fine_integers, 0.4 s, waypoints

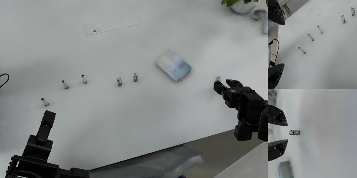R 471 -363 41, 73 -14 -67, 18 98 -1, 34. L 419 275 207, 72 0 -69, -55 61 -57, 92. Camera 163 79 888, 40 -11 -91, -27 -96 0
47088,-36329,4084,2061,22952,-994,3425,41869,27531,20692,-10497,21349,-4517,9238

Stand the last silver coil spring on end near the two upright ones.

46893,-36401,1924,2316,22918,-1094,3462,41943,27467,20882,-10467,21311,-4540,9240
